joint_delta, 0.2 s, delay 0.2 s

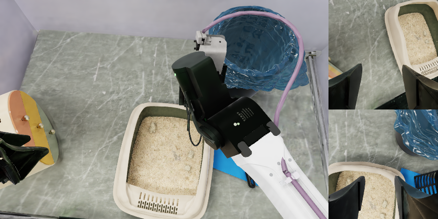R joints 38 104 106 -49 27 24, 403 -70 261, 76 1 -65, 4 -100 3, 47. L joints 24 55 73 -65 46 20, 227 280 308, 73 -47 -50, -38 -88 27, 59. Camera 156 -5 770, 34 3 -94, 8 -100 0

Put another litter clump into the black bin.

R557456355629555589501 L500500500500500500501
